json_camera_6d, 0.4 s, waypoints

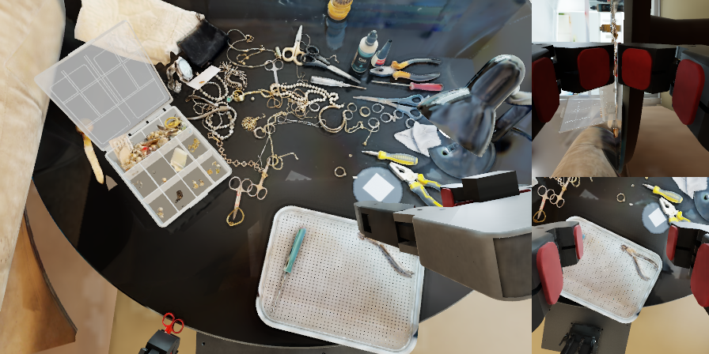R 203 42 524, -9 0 100, 98 -17 9, 106. L -173 282 690, 40 -85 35, -10 34 94, 1. Camera 753, 3 -30 -95
{"right": {"position": [0.203, 0.042, 0.524], "rotation": [-0.172, -0.985, -0.018, 0.981, -0.173, 0.092], "gripper": 0.106}, "left": {"position": [-0.173, 0.282, 0.690], "rotation": [0.911, 0.410, -0.051, -0.100, 0.338, 0.936], "gripper": 0.001}}

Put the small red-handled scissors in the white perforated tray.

{"right": {"position": [0.203, 0.042, 0.524], "rotation": [-0.173, -0.985, -0.017, 0.981, -0.174, 0.092], "gripper": 0.106}, "left": {"position": [-0.172, 0.264, 0.637], "rotation": [0.911, 0.407, -0.062, -0.090, 0.345, 0.934], "gripper": 0.000}}
